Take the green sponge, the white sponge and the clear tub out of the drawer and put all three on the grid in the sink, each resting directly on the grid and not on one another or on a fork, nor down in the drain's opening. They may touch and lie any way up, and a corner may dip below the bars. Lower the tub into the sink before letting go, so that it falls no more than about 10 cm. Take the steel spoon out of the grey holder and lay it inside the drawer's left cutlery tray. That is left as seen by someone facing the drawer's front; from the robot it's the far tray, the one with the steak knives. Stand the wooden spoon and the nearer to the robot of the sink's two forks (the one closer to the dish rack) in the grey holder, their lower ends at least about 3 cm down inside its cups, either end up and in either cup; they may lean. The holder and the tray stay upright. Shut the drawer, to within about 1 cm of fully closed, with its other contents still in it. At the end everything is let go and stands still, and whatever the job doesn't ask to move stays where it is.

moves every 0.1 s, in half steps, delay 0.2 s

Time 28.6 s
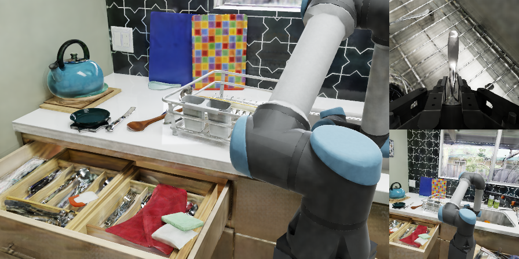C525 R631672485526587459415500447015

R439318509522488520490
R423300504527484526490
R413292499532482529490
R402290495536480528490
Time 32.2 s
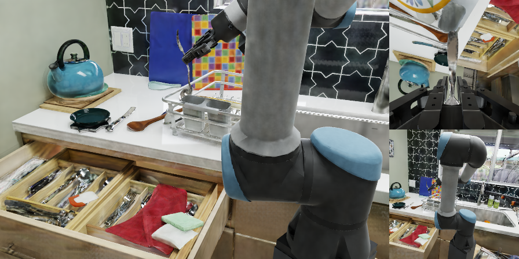C525 R493557493427565521485515402015

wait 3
R503518504
R505538507
R512570512
R517600515
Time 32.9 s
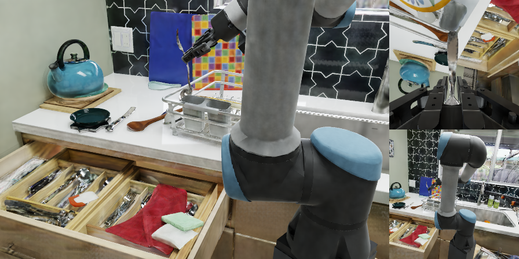C525 R493557494427565521485516402015

R521620516
R523630516
R521620515
R518608511
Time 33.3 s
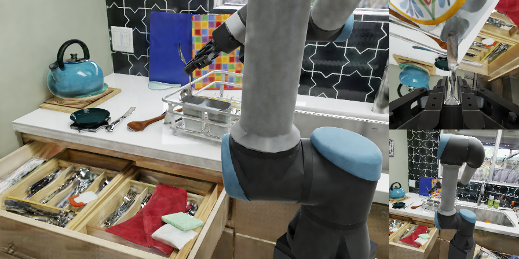C525 R495569496427565521485516402015

R516590507
R513576506
R509554503500500502517
R506536501500500502517
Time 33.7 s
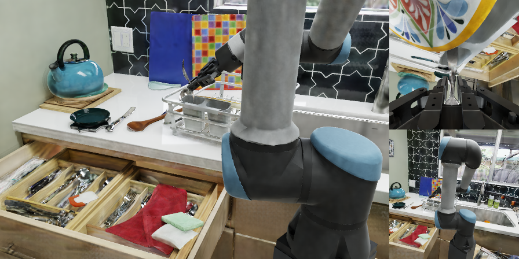C525 R497581498427565521485516402015

R504520497500500502517
R504512497498500500517
R501508496498500500509
R501506496
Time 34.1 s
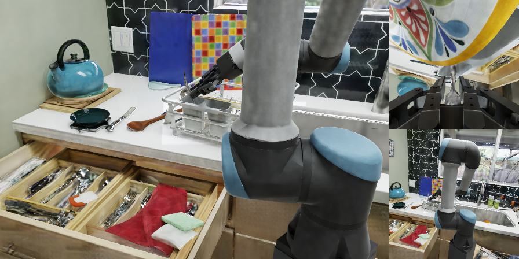C525 R498585498427565522485516402031

R501506496
R502504498
hold
hold
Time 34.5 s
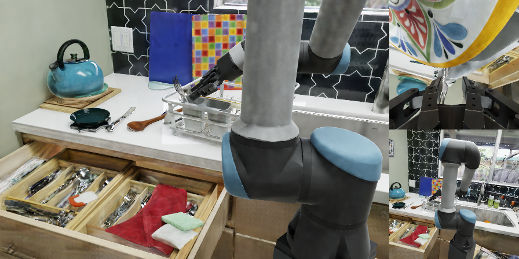C525 R498585498427565521485516402031

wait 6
R513486494
R528474485500502498500
R544464451496514487505
R554456417489524475505
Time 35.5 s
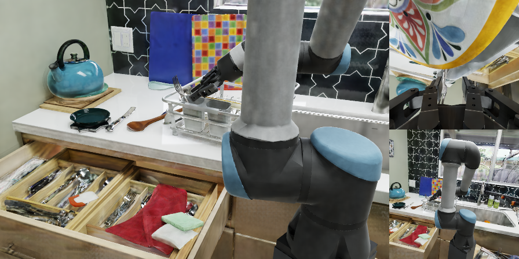C525 R499585497427565521485515402031

R541476369476544458520
R526498329465558441520
R499544315452568437531
R478582311444572437530
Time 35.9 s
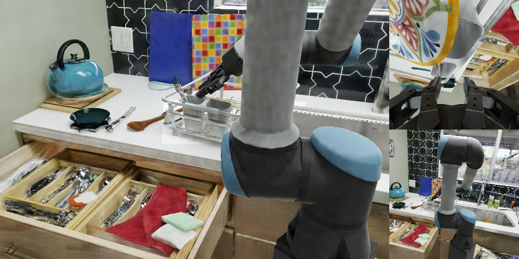C525 R504581486438575524476511404036

R458622333441568444532
R443650354439564452530
R435672378440556460520
R430690395441552466518
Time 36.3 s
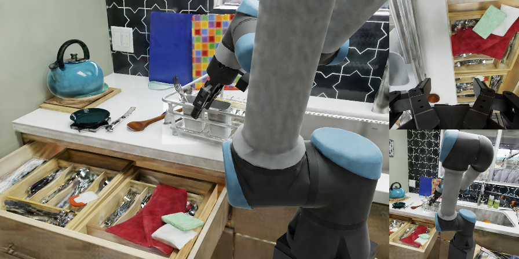C525 R501592465466593517450497413067

R431704413446544469505
R434712425448540473500
R443708443457532477500
R451704456464526482500
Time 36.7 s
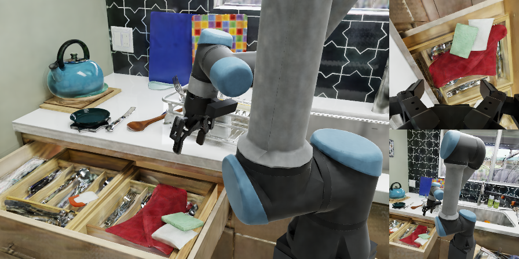C525 R493615453481598498432485428085

R466668471476518488500
R478634482484510493500
R488588490491506496500
R493552495
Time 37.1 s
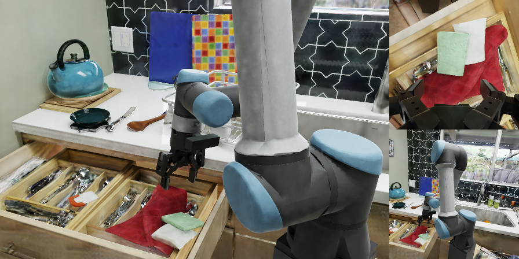C525 R488638447487598486424481438085

R494526499
R496512501
R496504503
hold
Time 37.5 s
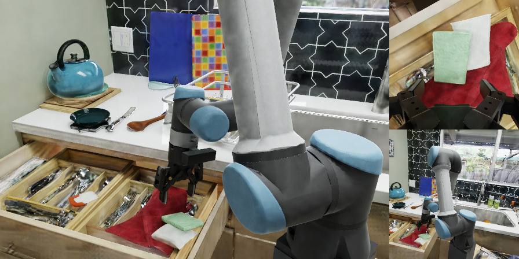C525 R487645447488598484423481439085

hold
hold
hold
hold
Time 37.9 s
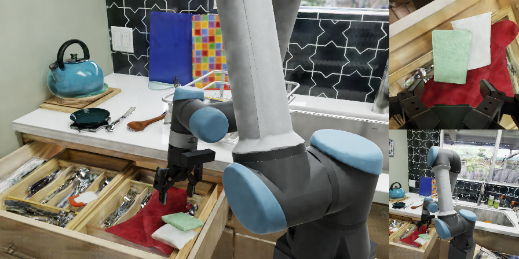C525 R487645447488598484423481439085

hold
R500516498499502504500
R500534498499504508500
R499560496498504513500
R499580492498506513500
R496580491498504511500
R496574489499504508500
R498552490499502504465
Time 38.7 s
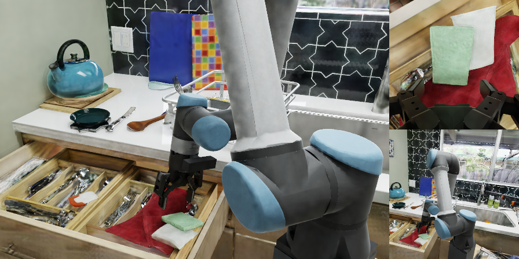C525 R486652447483597484423477441085

R499534492498502502465
R501520494498500500465
R503512495
R504506497500500500480
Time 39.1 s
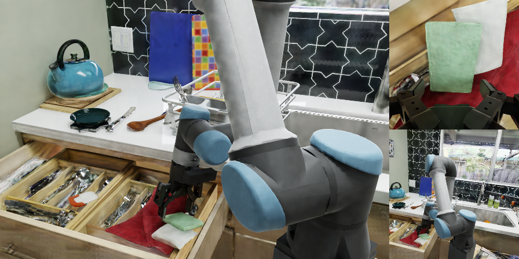C525 R485658446481597484423475441070

R502504498500500500492
R502504498500500500492
R502504498500500500492
R503504495
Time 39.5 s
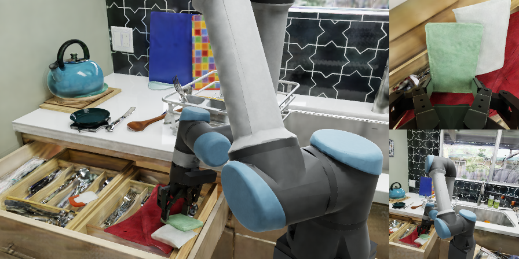C525 R485658446481597484423475441058

R503502495
R503502495
R503502495
R503502495
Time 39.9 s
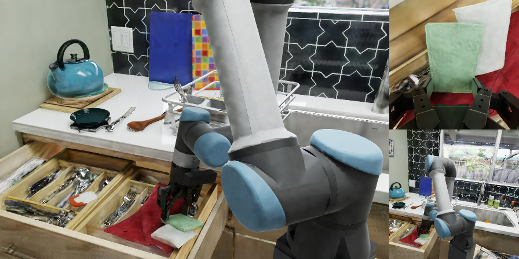C525 R485658446481597484423475441058

R503502495
R503502495
R503502495
R503502495
R504502497
R504502497
R504502497
R504482497
R504462497
R502416502501504496490
R501376508503506495490
R505338517510510490490
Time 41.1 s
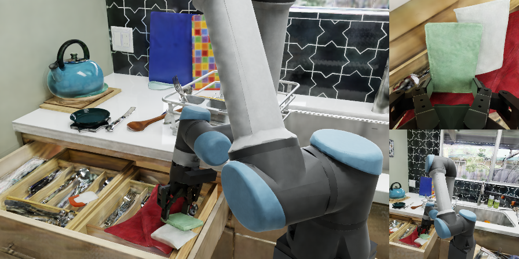C525 R485655446481597484423475441058

R509314525514514487490
R539300525517508483490
R565292525520502478490
R599296519520492476490
